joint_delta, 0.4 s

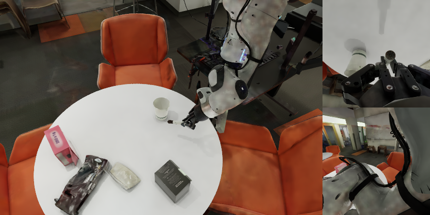R joints 59 42 -28 -117 -29 150 115, 546 222 137, 30 -45 -84, 81 59 -3, 18. Camera 1001 671 972, -38 -53 -76, -82 57 1

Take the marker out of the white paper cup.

R553669489664501406618482
